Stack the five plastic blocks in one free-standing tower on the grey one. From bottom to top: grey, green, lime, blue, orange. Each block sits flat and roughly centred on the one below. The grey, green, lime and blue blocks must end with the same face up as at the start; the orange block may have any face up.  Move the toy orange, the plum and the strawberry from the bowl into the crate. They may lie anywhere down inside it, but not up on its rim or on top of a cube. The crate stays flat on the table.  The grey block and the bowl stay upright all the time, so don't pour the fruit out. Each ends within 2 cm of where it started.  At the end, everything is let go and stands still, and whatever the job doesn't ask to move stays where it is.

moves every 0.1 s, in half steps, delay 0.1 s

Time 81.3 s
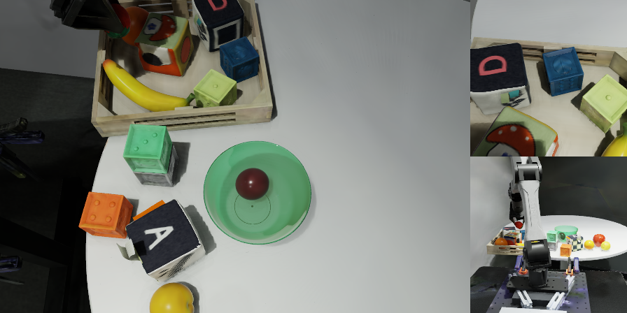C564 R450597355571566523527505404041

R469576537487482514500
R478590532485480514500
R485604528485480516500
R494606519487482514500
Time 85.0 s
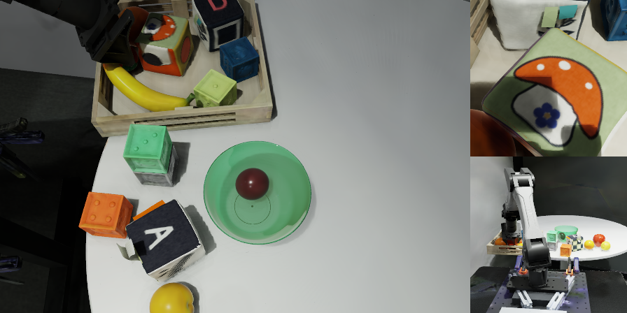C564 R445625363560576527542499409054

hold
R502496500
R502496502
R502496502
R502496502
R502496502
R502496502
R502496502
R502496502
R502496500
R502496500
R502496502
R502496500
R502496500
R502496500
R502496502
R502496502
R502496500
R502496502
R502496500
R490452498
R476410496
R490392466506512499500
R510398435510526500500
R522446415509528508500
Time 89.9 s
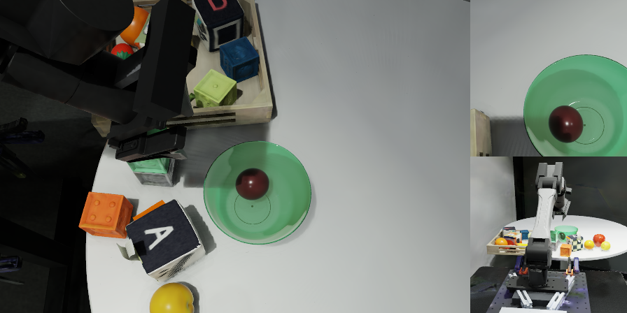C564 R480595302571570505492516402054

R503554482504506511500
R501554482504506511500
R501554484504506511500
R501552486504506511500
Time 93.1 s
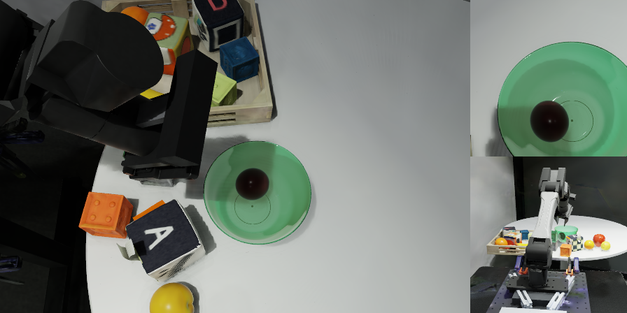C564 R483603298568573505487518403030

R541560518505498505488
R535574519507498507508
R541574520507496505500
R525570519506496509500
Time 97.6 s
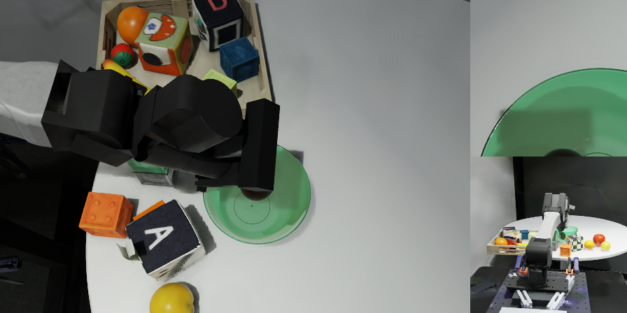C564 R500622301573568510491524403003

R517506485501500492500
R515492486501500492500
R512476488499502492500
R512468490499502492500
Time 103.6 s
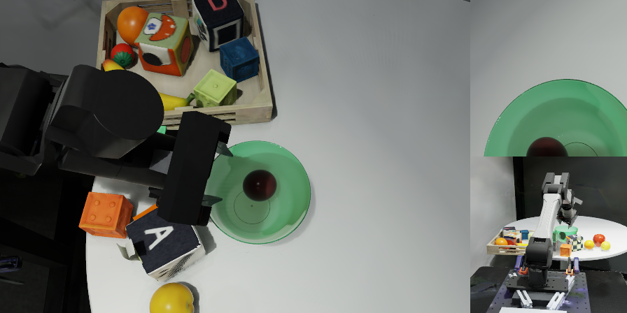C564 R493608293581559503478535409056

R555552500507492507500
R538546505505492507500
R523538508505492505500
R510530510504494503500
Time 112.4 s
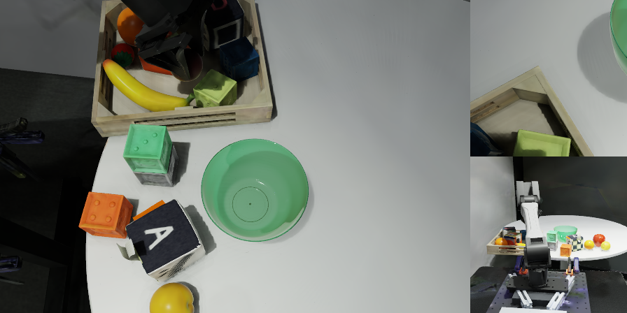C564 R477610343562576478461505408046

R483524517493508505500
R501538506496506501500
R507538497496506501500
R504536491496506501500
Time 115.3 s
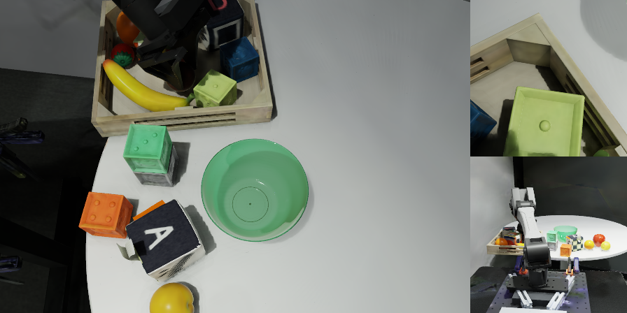C564 R474624347558577472458499409046

R504494501
R504494501
R504494501
R504494503
R504494503
R504494501
R506496501
R504496503
R504498501
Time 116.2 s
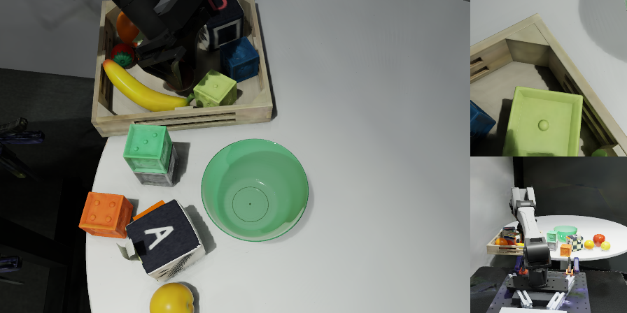C564 R473624347558577472458499409046

R504498501502500498514
R504496501502500498511
R504498503500500498508
hold
R502504502
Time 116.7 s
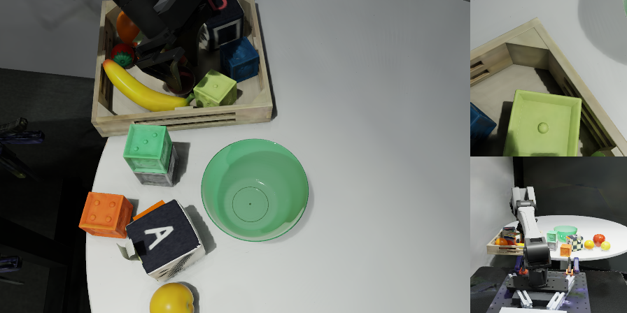C564 R474623347558577472458499409056

R502504502
R502504502
R502504502
R500504502
R500504502
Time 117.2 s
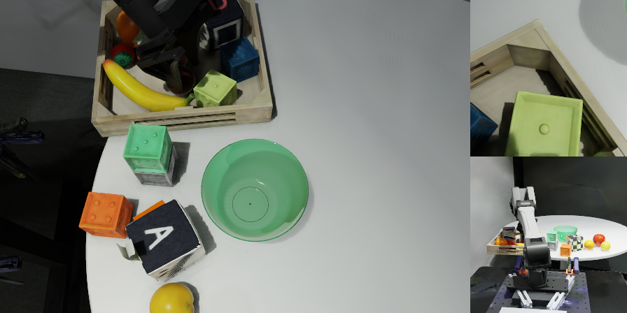C564 R474622347559576473458500409056

R500504502
R500504502
R500504502
R500504500
hold
hold
R500504500
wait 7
R500504500
R498504500
R498506500
R496508499
R496506497
R494488499500500502517
R490468500500500502517
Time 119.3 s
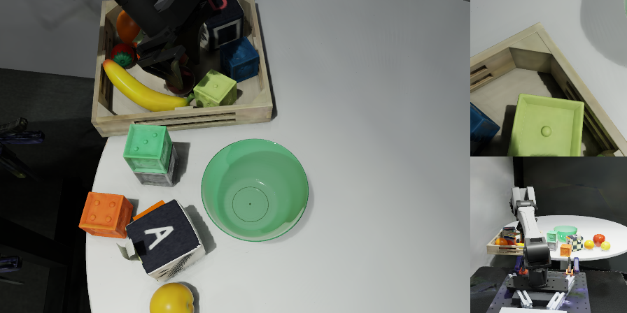C564 R474622347559576473458500409060

R486462501500500502510
R482456499
R489438504502498498500
R494418511503496494500
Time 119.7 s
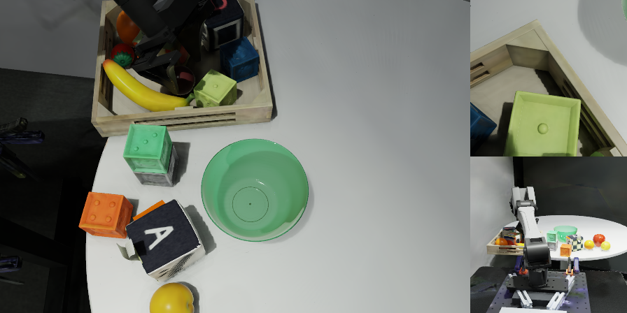C564 R474622346558577472458499409074

R508402514505482487500
R520392514506468481500
R523400510506456479500
R528412511506448479500
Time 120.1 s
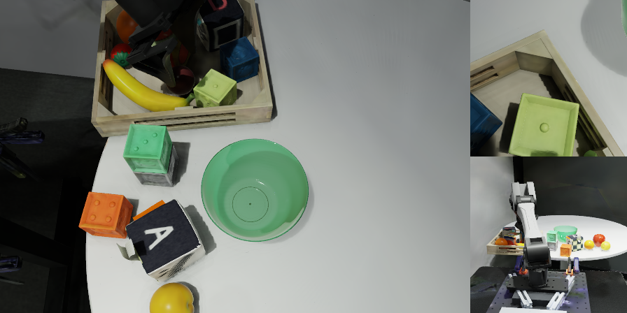C564 R473615347561575476465499406074

R528432501506444481500
R526446491503442482500
R519454485503440484500
R515450486503438484500
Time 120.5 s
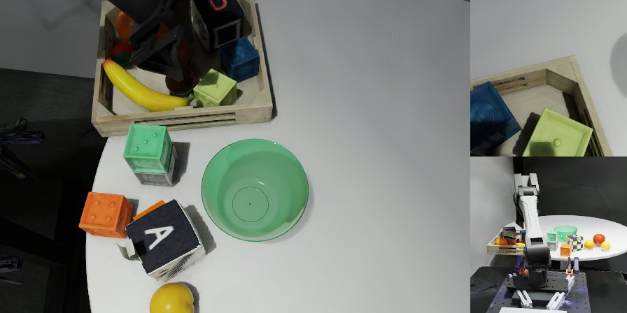C564 R475611345569572492489500401074

R512446490503436482500
R507444493503436482500
R503448492503436482500
R499454492505436483500
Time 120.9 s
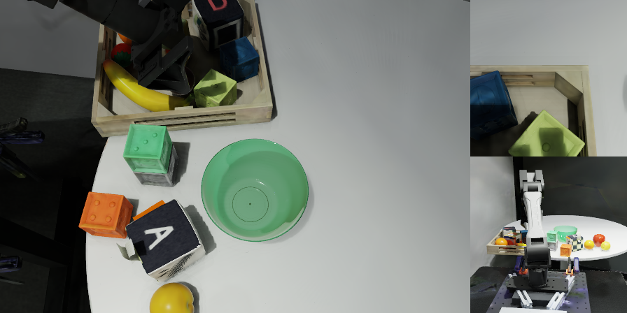C564 R475611340570571510515499401074

R496460489505436485500
R492462486503436486500
R490466486503436486500
R486468487504434489500
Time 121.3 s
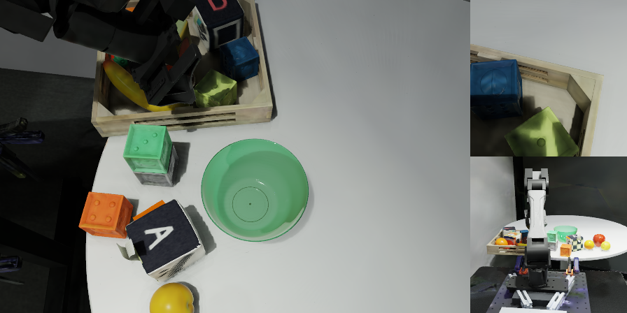C564 R475612335566569529541499409074

R484466485505436487500
R483464485504438489500
R479466484504442491500
R476470487505448495500
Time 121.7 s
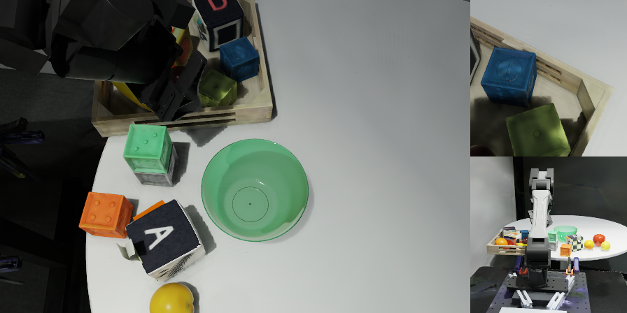C564 R475611330559566546564497423074

R481468492505456495500
R484474501505468497500
R485484503504476499500
R484492501504480503500
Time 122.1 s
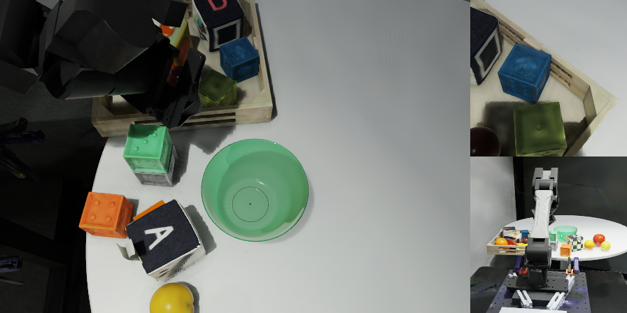C564 R474608327553563556576494435074

R489492494504482503500
R494492487504484501500
R492498486504486503500
R487504494505490505500
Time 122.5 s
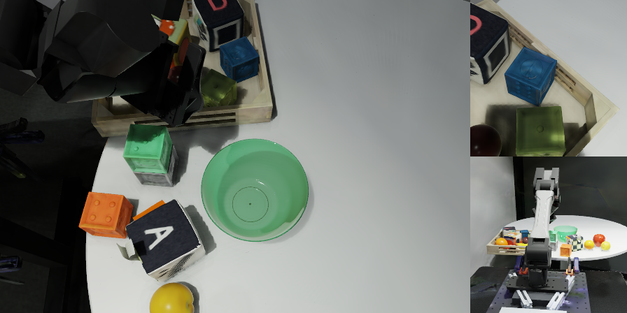C564 R475606326551562560580492440074

R486508501505492507500
R484506507505494507500
R484506507505494507500
R487502506505494507500
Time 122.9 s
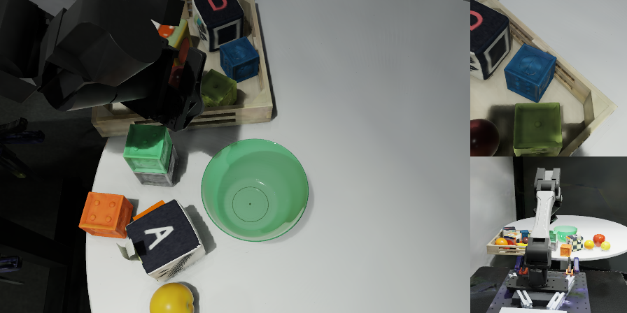C564 R475606325549562561581492442074

R487502506505496505500
R489502504503496505500
R491502502
R494502501
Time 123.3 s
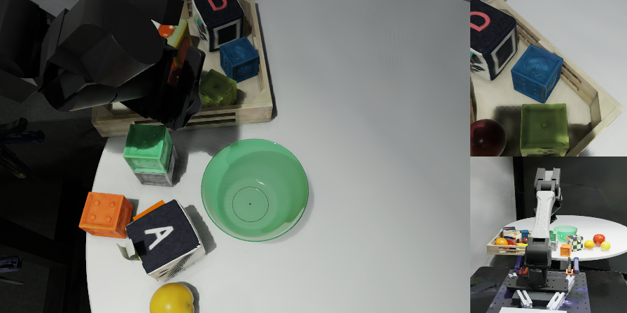C564 R474606326547562562582495443074

hold
hold
hold
hold
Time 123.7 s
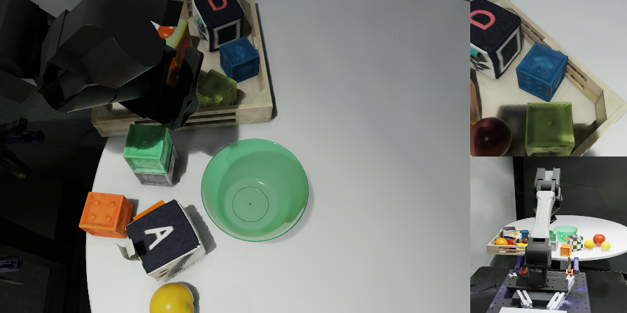C564 R473606326546563563583496444074

R515508519
R529516542502502500500
R543524563
R545532577502500502500
R537528572
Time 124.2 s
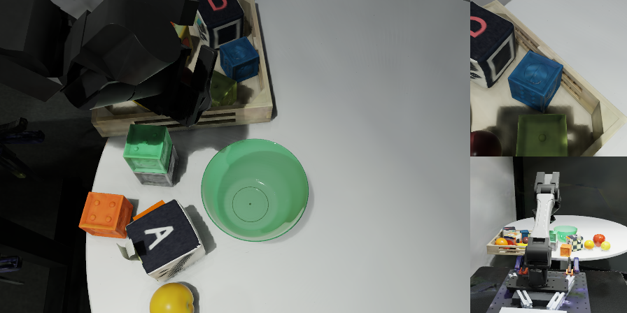C564 R478609330546561564583495444074

R531532561500502502500
R528534544
R528536534498506502500
R524534525498506502500
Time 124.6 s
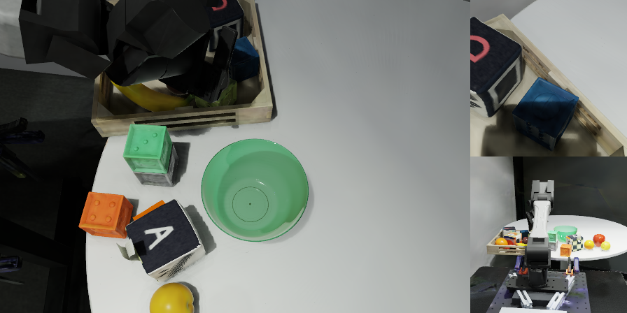C564 R484614342545560566585495447074

R514532521498506502500
R511528516498506502500
R509524518
R511518518
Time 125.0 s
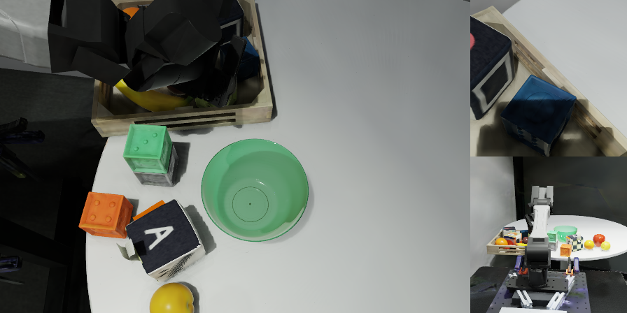C564 R486619343545561566584496446074

R511516516
R514514515
R516512515
R514512515
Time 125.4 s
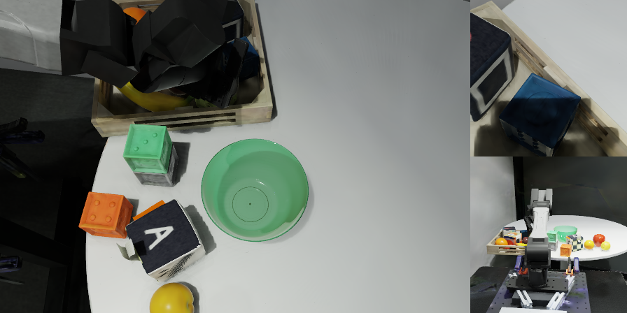C564 R487622345545561566584496446074

R510508512
R506506509
R504502509
R505502507
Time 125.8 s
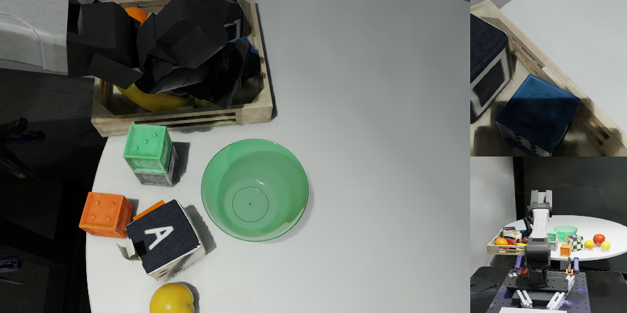C564 R488623345545561566584496446074

R505502507
R505502507
R505500507
R505500507
R506500503
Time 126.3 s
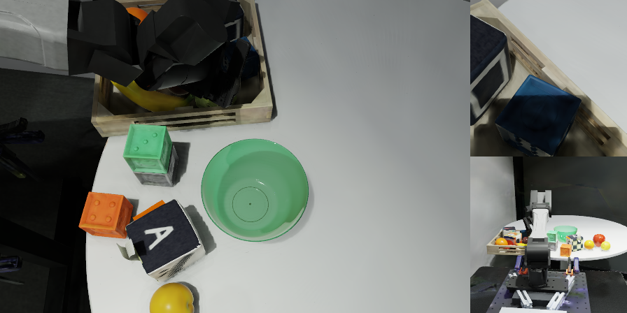C564 R487623346546561564584496445074

R506498499
R505498497
R502496498
hold
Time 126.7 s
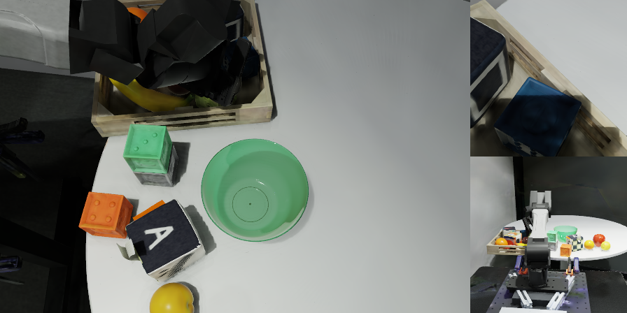C564 R488624347546561564583495445074

hold
hold
hold
R498500500500498500460
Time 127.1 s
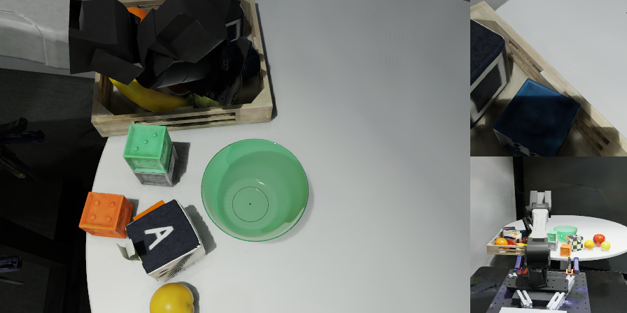C564 R488623347547561564583495445074

R498500500500498500460
R498500500500498500460
R498500502500498502460
R498500502500498502460
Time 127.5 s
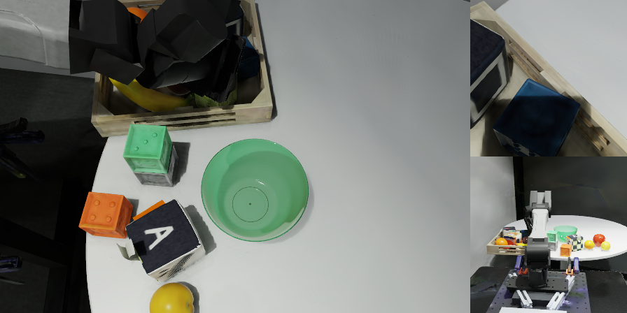C564 R488623347547561564583495445050

R498500502500498502460
hold
R496506501
R496506501
